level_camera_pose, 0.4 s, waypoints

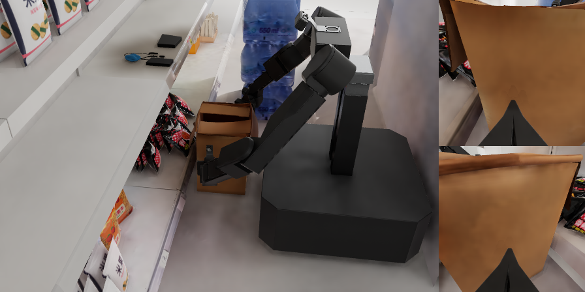R 81 1143 1925, -57 13 -81, -82 0 57, 0. L -39 1148 1586, -1 15 99, 100 -1 2, 0. Camera 1371, 0 56 83, 100 0 0
R520786731443513419418500557000 L490787647499515599600499502000

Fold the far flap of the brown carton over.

R540781726462516409408500539000 L476783651489530595599500512000
